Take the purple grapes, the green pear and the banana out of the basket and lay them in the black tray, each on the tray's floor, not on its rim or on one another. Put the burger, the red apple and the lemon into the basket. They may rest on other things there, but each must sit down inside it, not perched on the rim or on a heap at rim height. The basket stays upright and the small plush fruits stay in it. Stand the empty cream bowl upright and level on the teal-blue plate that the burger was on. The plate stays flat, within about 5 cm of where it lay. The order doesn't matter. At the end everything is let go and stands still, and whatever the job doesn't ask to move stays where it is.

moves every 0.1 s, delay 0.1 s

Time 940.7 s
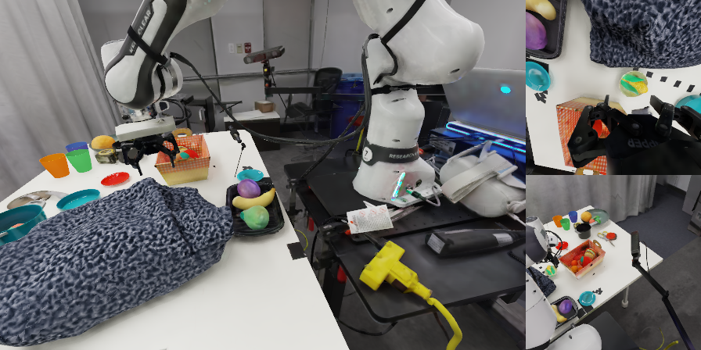C528 R416584405501600504411503454089e513455379

R496506492497498500500
R496506494498498500500
R495506495498498500500
R495506495498498500500
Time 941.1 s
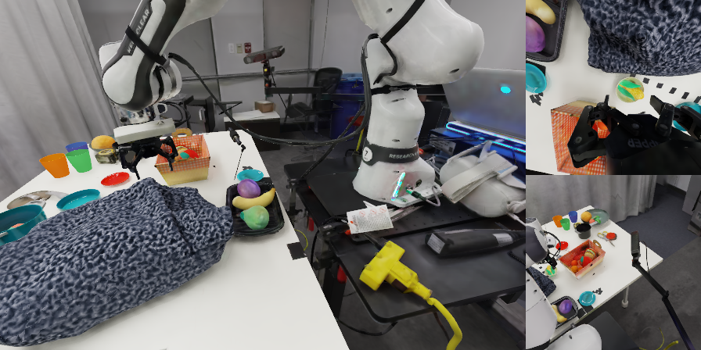C528 R416585401501600502413502451089e513456379

R495507495
R495506497
R495506500
R495505503
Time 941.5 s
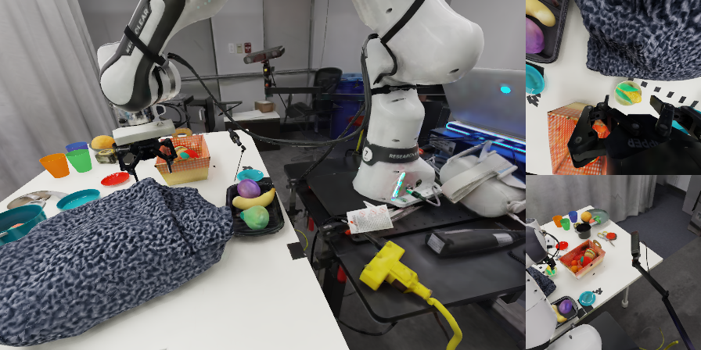C528 R416586399501600501414501449089e513456378

R495505504
R495505504
R495505504
R495504503
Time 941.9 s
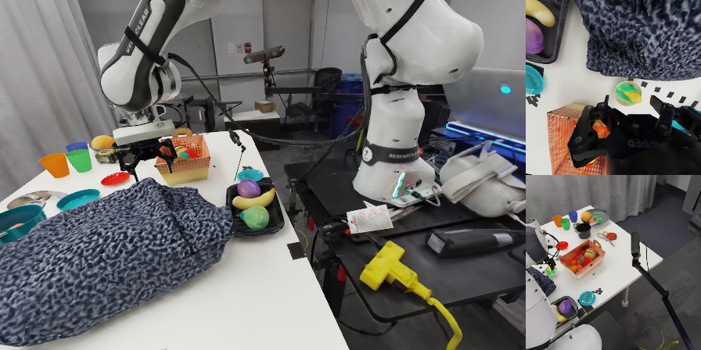C528 R416586399501600501414501449089e513456379

R495503501
R495502500
R496501499
R498500499
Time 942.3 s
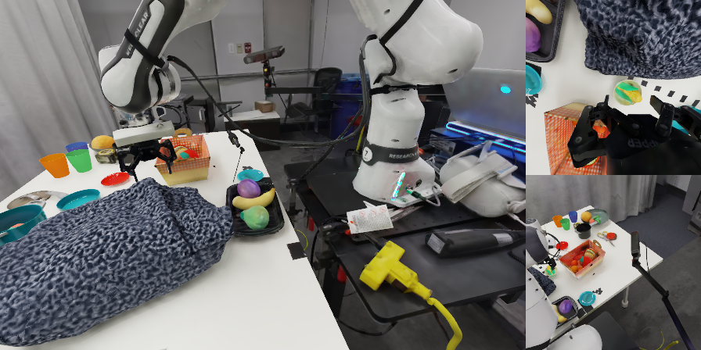C528 R415587399501600500414501449089e512457379

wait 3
R502499500
R502499500
R502499500
R502499500
R502499500
R502499500
R502499500
R502499500
R502499500
R502499500
R502499500
R499502503499495500500
R495505506499490500500
R495511506499490500500
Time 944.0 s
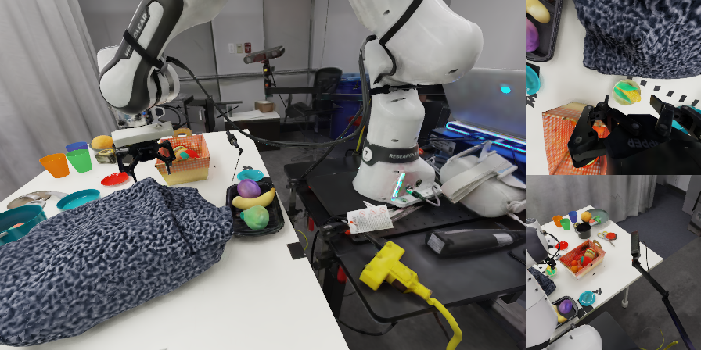C528 R414587400501600500414501449089e511457380

R494517505499492500500
R494523503500494500500
R493526501500495501500
R492527500500496501500
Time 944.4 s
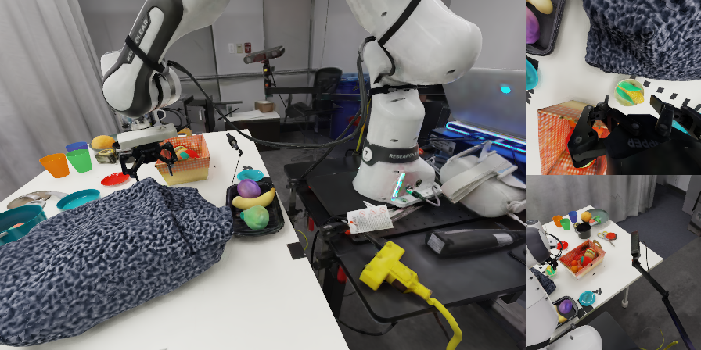C528 R415590401502600500417502445089e510459381

R491526500500496502500
R490524501500496503500
R489522501500496503500
R489519501499497503500
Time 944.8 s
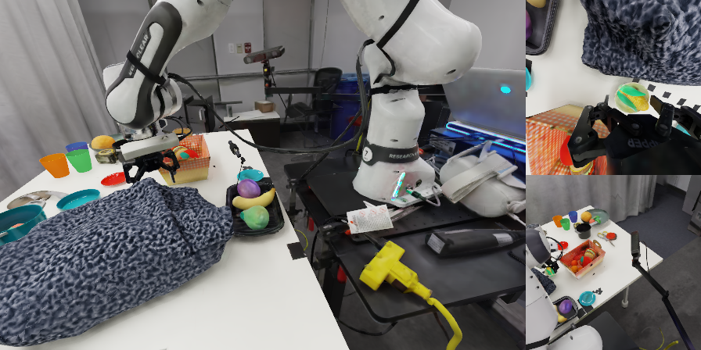C528 R415597401503600500417503444089e508462381

R489514501499497503500
R489513501499497503500
R489513501499497504500
R490514501499497504500
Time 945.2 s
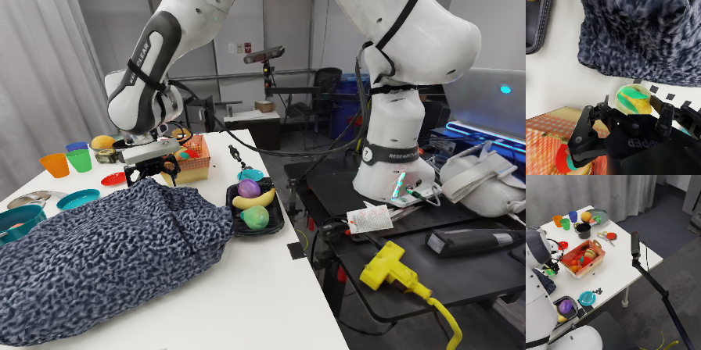C528 R415600401503600500417503444089e507465381

R491515501500497503500
R491513501500497503500
R491511501500496503500
R491508500500497503500
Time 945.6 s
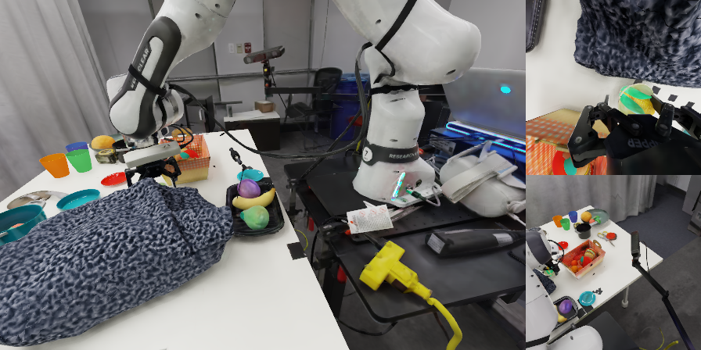C528 R415602401503600500417503444089e506466381

R491506500499497503500
R491506501499497503500
R491505501499497503500
R493505501500497502500
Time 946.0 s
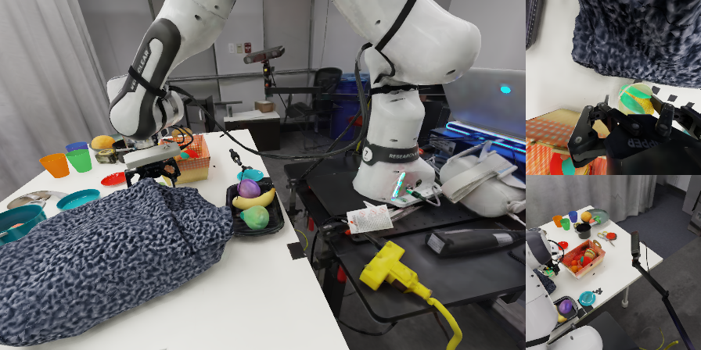C528 R414603401502600500417502444089e506466381

R495504500
R497503500
hold
hold
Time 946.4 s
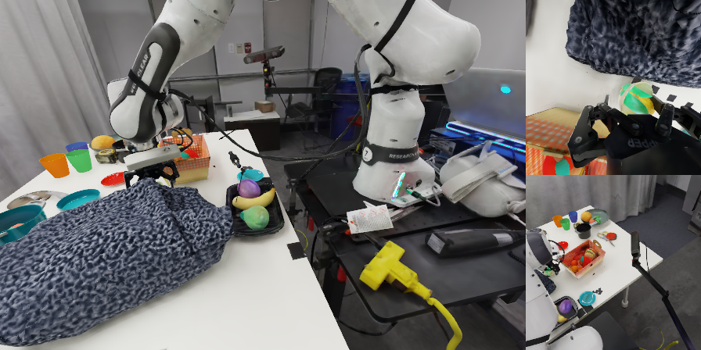C528 R413604401501600500419501442089e505468381

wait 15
R501496499
R501494499
R501490499
R501487499
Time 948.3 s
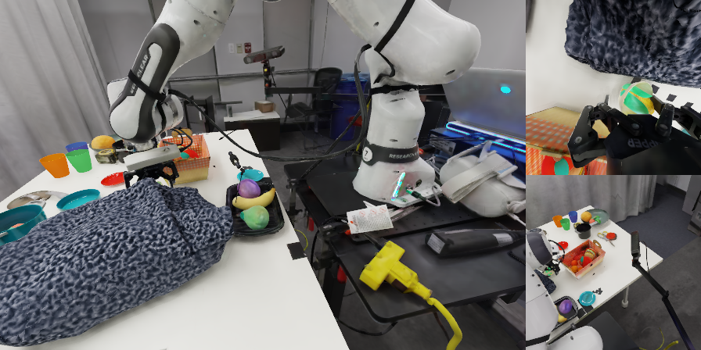C528 R412604401500600500419500442089e505468381

R502485500
R504485500
R506485500
R507485500
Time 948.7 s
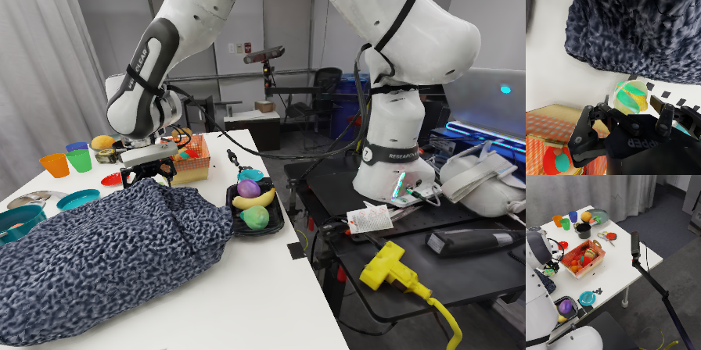C528 R411601401499600500419499442089e505467381

R509485501
R509485501
R510488501
R510491501
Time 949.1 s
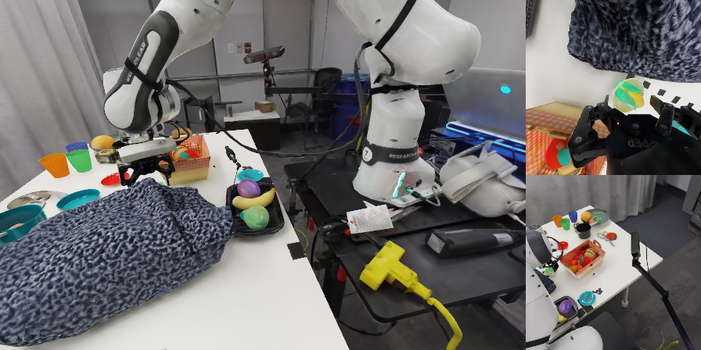C528 R410598400499600499419498442089e506465382

R510494502
R510495502
R510496502
R508496502
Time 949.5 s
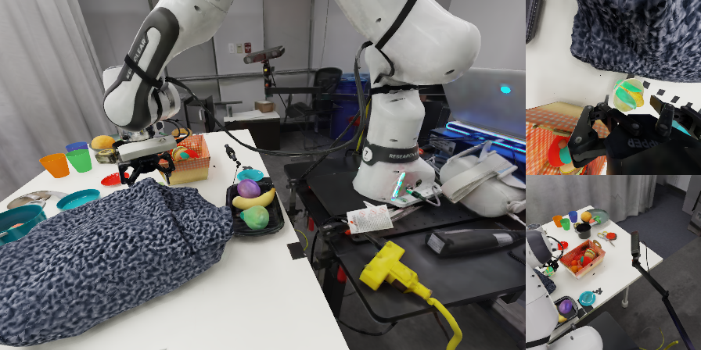C528 R411597401499600499419499442089e507464382

R505496501
R503497500
hold
hold
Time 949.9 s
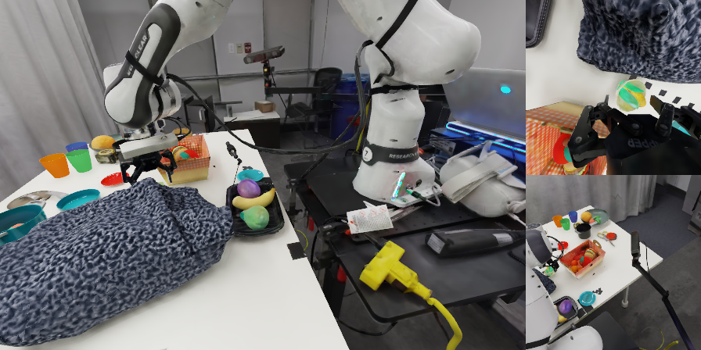C528 R413596401501600499419500442089e508463381

hold
R499502501
R499501501
R499501501
R498501501
R498501500
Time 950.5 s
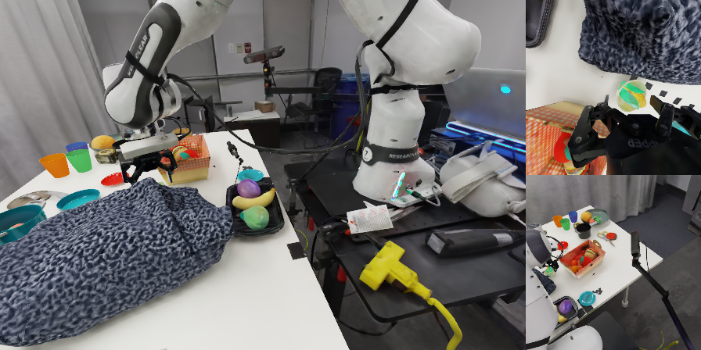C528 R413596401501600500419501441089e508463381

R498501500
R498501500
R498501500
R498501500
R498501500
R498501500
R498501500
R498501500
R498501500
R496503498
R494504496
R492506494
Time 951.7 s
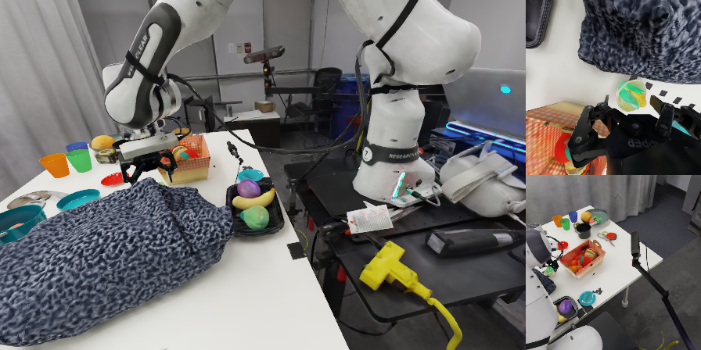C528 R413596401501600500419501442089e508463381

R491508493
R493511494
R495513496
R496514498
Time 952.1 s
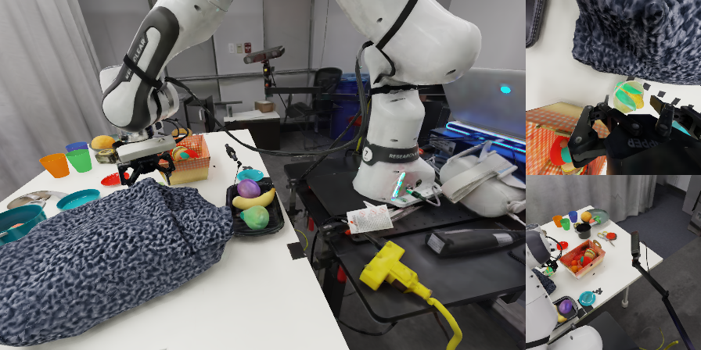C528 R412598399501600500419501442089e507464381

R496515499
R496514499
R495514498
R495514498
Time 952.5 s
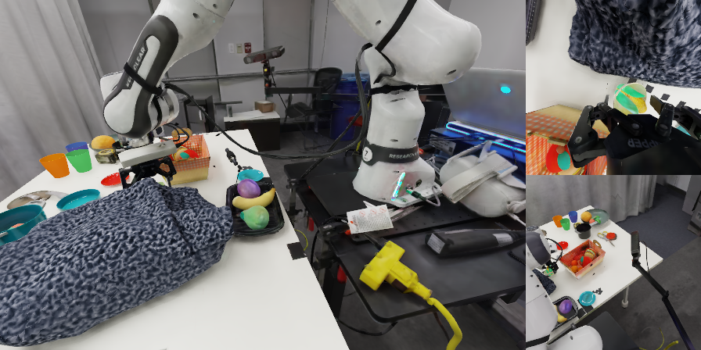C528 R412601399502600501419502442089e505467380

R494514498
R497512501499501503500
R499510503499501503500
R502506504498501503500
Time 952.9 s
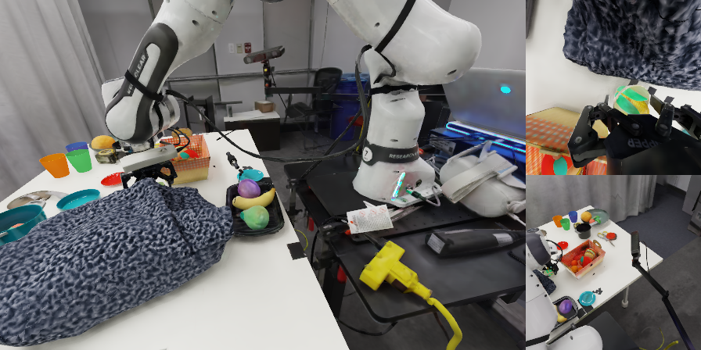C528 R412604399502600501419502441089e504469380

R504502504
R505500503
R507497503
R508494502
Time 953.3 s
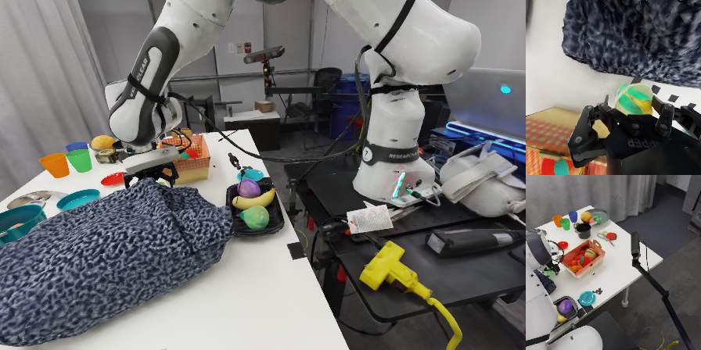C528 R412605401502600502418502442089e504469381

R508494501
R507493499
R506494498
R505495498
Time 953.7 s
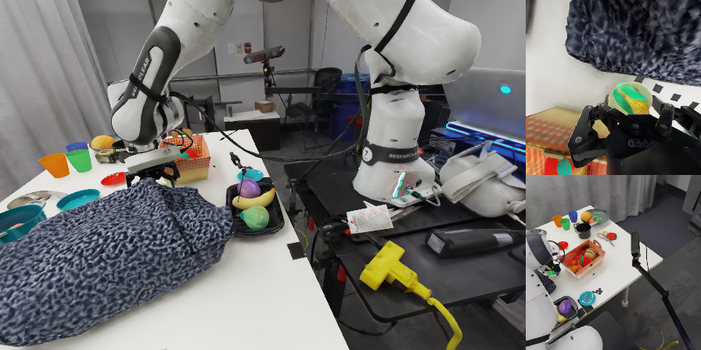C528 R413605402501600502418502443089e504468381

R505495498
R504495498
R504496497
R503496497
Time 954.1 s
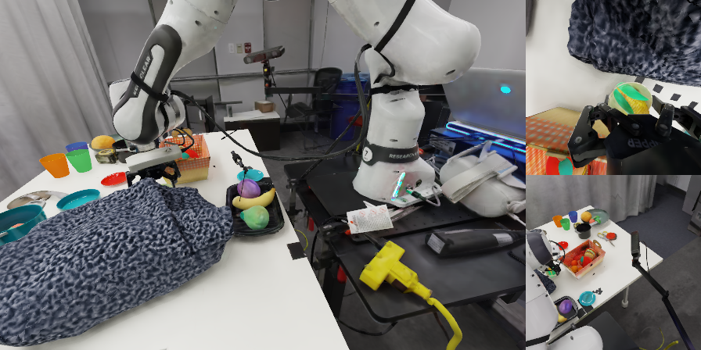C528 R414605402501600501418501443089e505467381

R502498498
hold
hold
R499502500
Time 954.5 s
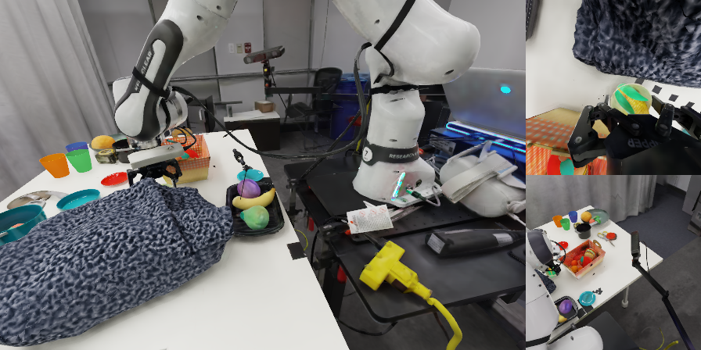C528 R415603402500600499418499442089e506466382

R498502500
R498501500
R498501500
R498501501
R498501501
R498501501
R498501501
R498501501
R498501501
R498501500
R498501500
R498501501
R499502501
R499502501
R500502500
hold
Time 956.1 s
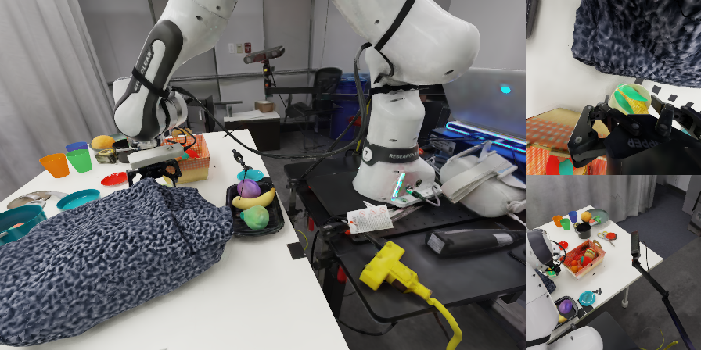C528 R414604401500600499419499442089e506466382

hold
hold
hold
hold
R500500500501500499460
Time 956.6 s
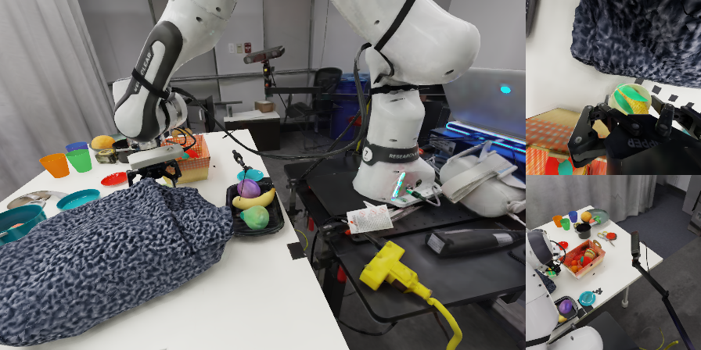C528 R414604402500600499419499442089e506466382

R500500500501500499460
R501500500501500499460
R502500500500500499460
R502500500500500499460
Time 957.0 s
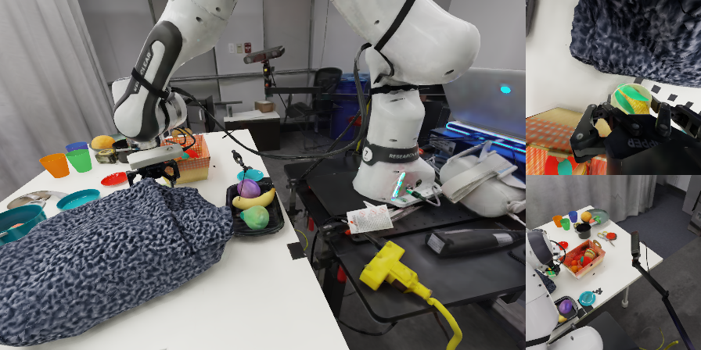C528 R414604402499600499419499442081e506466382

R502500500500500499460
hold
hold
hold
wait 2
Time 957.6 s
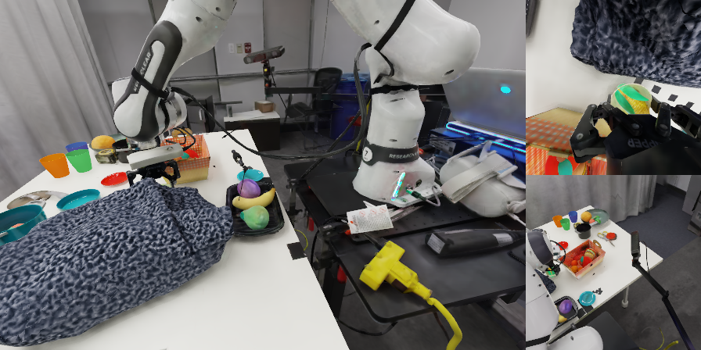C528 R414604402500600499419499442081e506466382

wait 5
R500491500
R500482500
R500466500
R500450500
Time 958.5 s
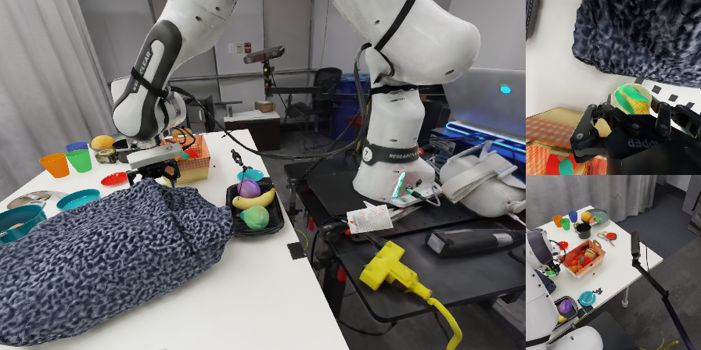C528 R414603402501600499419500442081e506465382

R505432501
R511421503
R528426509501507500490
R544436514500513500490
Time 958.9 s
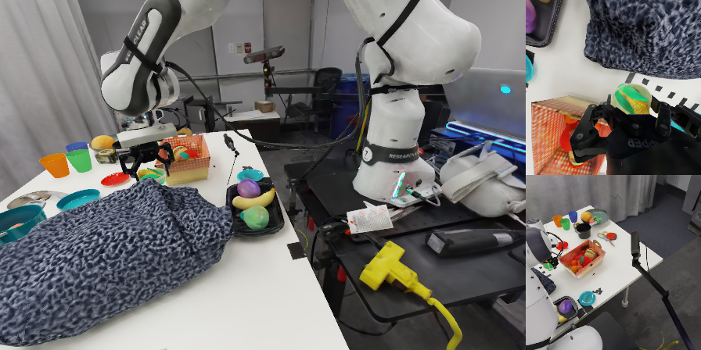C528 R413587403500600499418500442081e511458382

R555457516500516500490
R561473517500517500490
R561484516500517500490
R546489510501512502490
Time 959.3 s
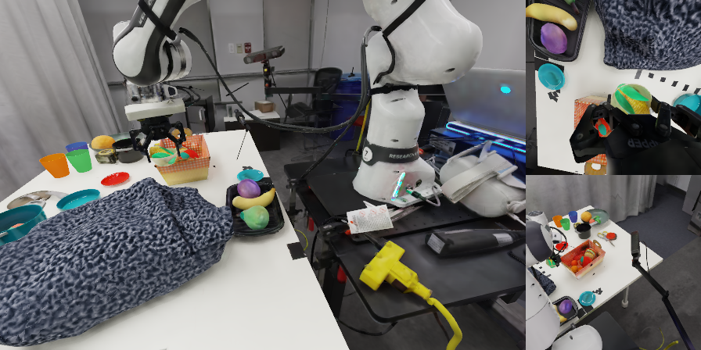C528 R425575409502600499410501456081e521447383

R542490510501512503490
R542490511502513503490
R546489514502514504490
R537489510501511504490
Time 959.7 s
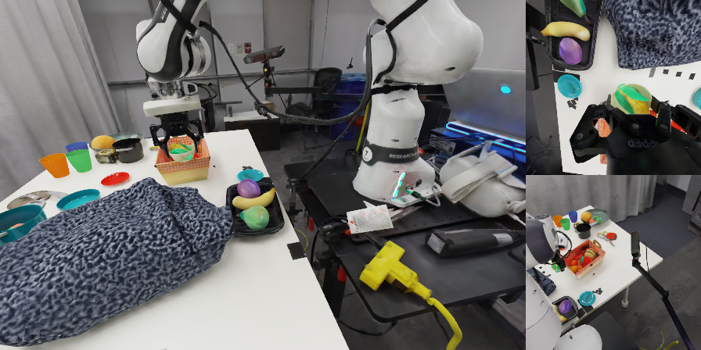C528 R437574413504600499405503469081e528441384

R538488510501511504490
R540487511501513504490
R544487514501514504490
R536488510501511504490
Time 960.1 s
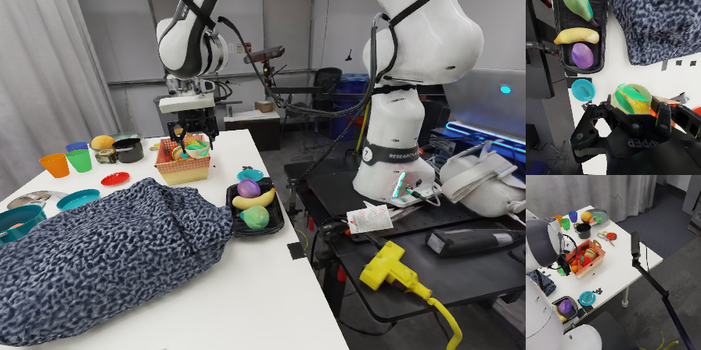C528 R448573418504600499402504482081e534436385

R537488510501511505490
R538488510501513505490
R543488513501514505490
R535488509501511505490
